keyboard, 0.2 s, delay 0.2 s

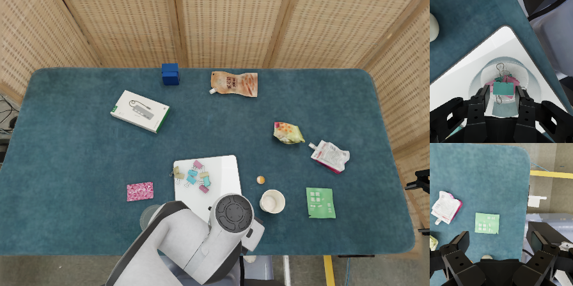R 463 567 66, 0 100 0, 5 0 -100, 85. L 45 802 47, -1 100 0, -53 0 -85, 36. Camera 869, 2 93 36, 100 -2 0

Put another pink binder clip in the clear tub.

L> a1 r25 w1
